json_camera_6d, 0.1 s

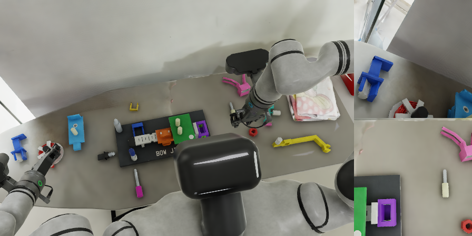R 180 12 832, -4 32 95, 97 -19 11, 29. L -348 91 846, -5 -41 91, 76 -61 -23, 19. Camera 870, 0 -48 -88
{"right": {"position": [0.180, 0.012, 0.832], "rotation": [-0.219, -0.927, 0.304, 0.975, -0.195, 0.110], "gripper": 0.029}, "left": {"position": [-0.348, 0.091, 0.846], "rotation": [-0.647, -0.680, -0.344, 0.760, -0.608, -0.229], "gripper": 0.019}}

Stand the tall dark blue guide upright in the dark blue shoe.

{"right": {"position": [0.180, 0.012, 0.832], "rotation": [-0.219, -0.927, 0.304, 0.975, -0.195, 0.110], "gripper": 0.028}, "left": {"position": [-0.383, 0.101, 0.849], "rotation": [-0.496, -0.727, -0.475, 0.844, -0.531, -0.067], "gripper": 0.019}}
